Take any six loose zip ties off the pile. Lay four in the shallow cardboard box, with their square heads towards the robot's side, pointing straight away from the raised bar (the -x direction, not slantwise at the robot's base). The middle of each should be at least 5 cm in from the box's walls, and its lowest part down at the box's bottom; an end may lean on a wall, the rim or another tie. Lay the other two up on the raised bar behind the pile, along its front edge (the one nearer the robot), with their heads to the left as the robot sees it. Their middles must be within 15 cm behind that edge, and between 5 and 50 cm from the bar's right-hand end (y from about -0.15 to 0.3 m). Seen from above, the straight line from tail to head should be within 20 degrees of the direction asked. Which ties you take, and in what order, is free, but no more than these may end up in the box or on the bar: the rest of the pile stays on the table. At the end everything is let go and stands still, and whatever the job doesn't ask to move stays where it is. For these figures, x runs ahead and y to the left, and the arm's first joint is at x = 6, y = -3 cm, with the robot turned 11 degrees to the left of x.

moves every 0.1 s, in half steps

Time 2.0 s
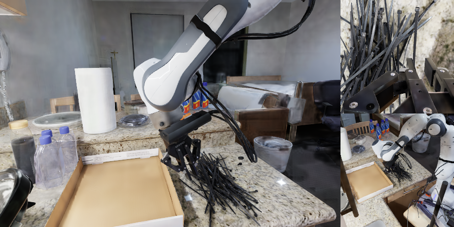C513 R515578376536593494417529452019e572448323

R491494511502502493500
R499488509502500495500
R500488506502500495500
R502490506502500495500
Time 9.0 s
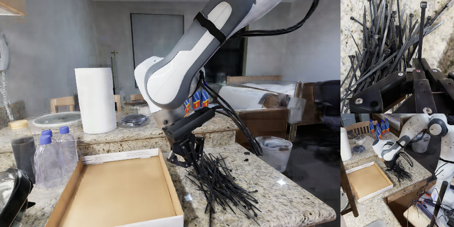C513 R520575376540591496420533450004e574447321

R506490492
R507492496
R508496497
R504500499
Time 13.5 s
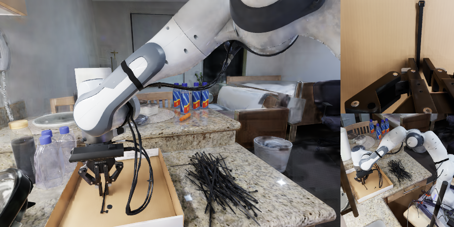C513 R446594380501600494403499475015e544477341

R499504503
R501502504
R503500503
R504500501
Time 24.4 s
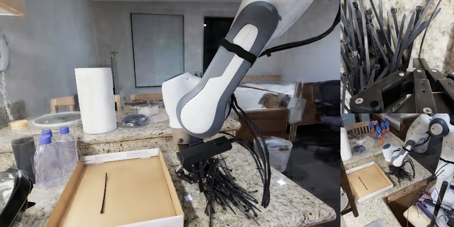C513 R522588377521598503406521473003e577446319

R479406488
R485412488
R488440485494500500498
R488466485492498501498
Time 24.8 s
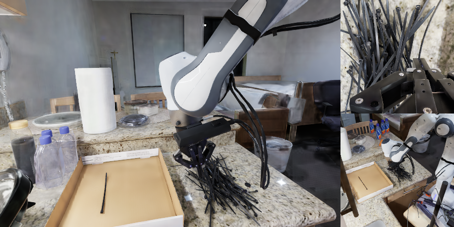C513 R522577377522597505406522475003e581443312

R486486484492498501498
R486498484492498501498
R484500484492498501498
R484500484492498501498
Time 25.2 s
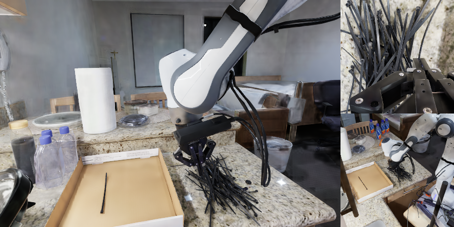C513 R521576376522598504406522474003e581443311

R485500488492498501498
R487500494
R492500501
R494502502
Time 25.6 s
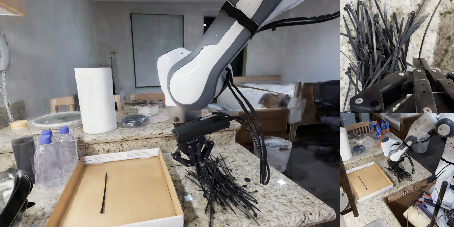C513 R520575375521598502406521473003e581443311

R497504503
R499504503
hold
hold
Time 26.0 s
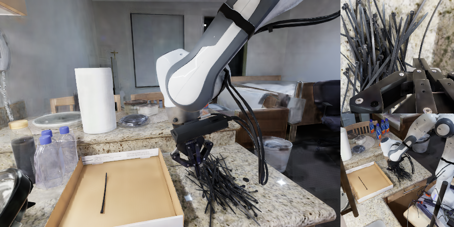C513 R520576375522598501406521473003e580443312

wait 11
R482500504501500502498
R461502509501498504498
R429504516501498508498
R403510519499498509498
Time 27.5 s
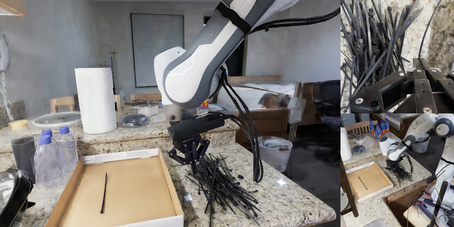C513 R516574377520598502406519472003e579444313

R370518522499498511498
R350524524498498513498
R330528529497498516498
R319530533497498516498
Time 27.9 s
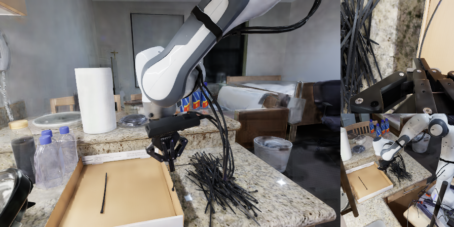C513 R497574381513599502406514469003e572448321

R312532537498500518498
R308534539498500518498
R314540537497500516498
R322548536498500513498
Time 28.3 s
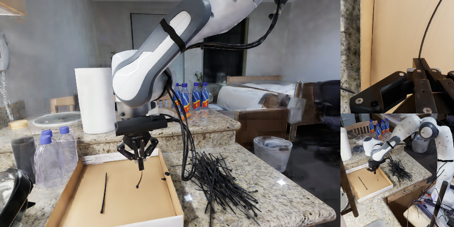C513 R472576386504600502405504468003e562456331

R355570529499500511498
R385588523498500507498
R426596517
R450594515
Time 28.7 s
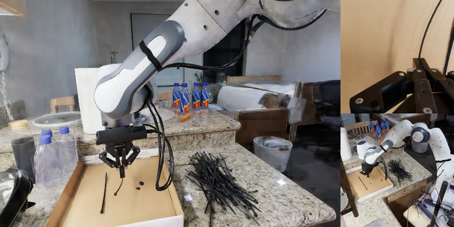C513 R458585388500600498406500467003e553466338

R467578514
R475560508506502500498
R479538507506502500498
R482524504506502500498
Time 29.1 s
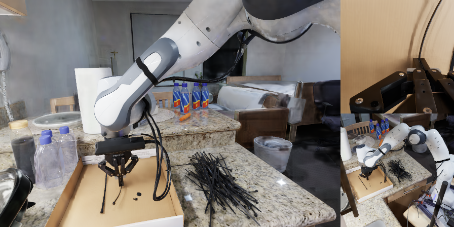C513 R457593389500600498406499467003e550471341

R484516503507502502522
R486516503506502500522
R488516502506502500519
R490516501506502500510
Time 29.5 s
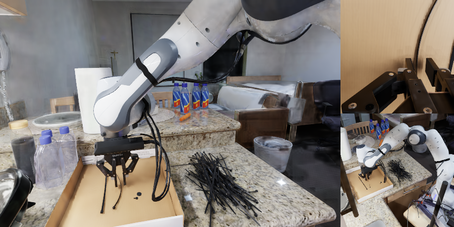C513 R456593389500600499405500467023e549472341

R490516501506502500500
R492512501
R496508501
hold
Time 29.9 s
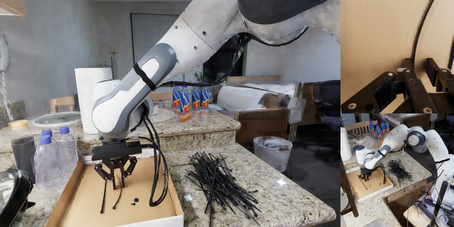C513 R455595389500600501405500468024e548473341

hold
hold
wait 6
R501480497
R501462497
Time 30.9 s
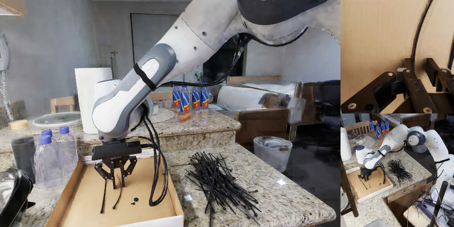C513 R454594390500600501405500468024e548472341

R508426499
R516394497
R559380505499504498500
R597380511497508499500
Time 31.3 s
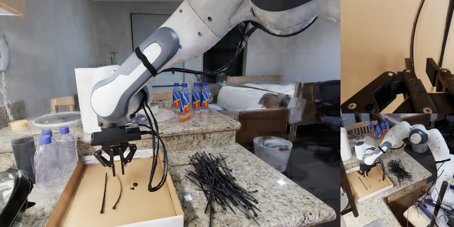C513 R456582393499600504405501470024e552467338

R643416516498512501500
R675454518496512501500
R692484516498512501500
R694498516499514503500
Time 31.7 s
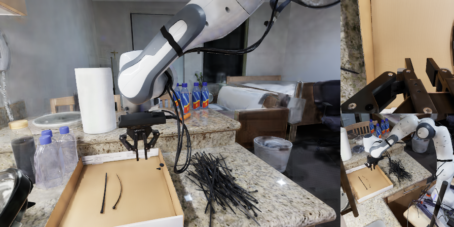C513 R477575400501600505403502477024e563457334

R691502514501514504500
R689498513501514504500
R687494514504514505500
R683492515504514505500
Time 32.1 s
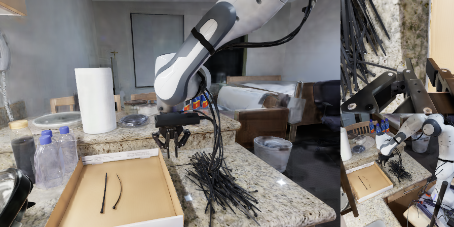C513 R504576407501600507401502486024e573451329

R681492516504514505500
R679494516504516505500
R675494518504514505500
R672494519504514505500
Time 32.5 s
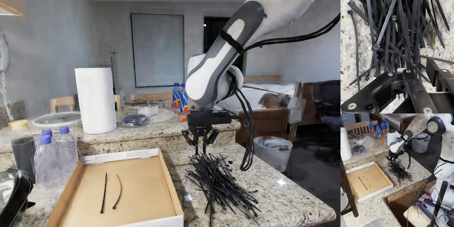C513 R530577414502599510400503495024e581447325

R651494516504512505500
R633494511504512505500
R596494503502508506500
R569494497502504506500
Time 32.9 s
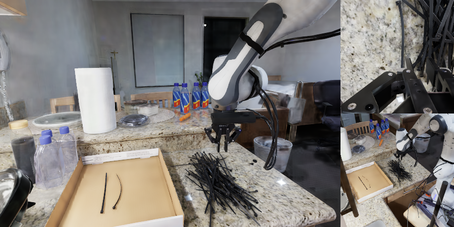C513 R550577418503599512400503502024e586445323

R537492491502502506500
R517492488
R507492485
R506492485
